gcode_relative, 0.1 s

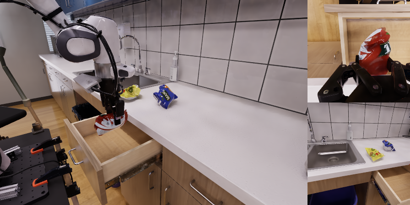R 401 -85 41, 1 1 -100, -6 100 1, 58. Camera 193 -618 339, 55 74 -38, 80 -60 1

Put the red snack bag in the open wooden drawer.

G91 G1 X0.3 Y-0.2 Z-11.1 A0.0 B0.0 C0.0 S57.3
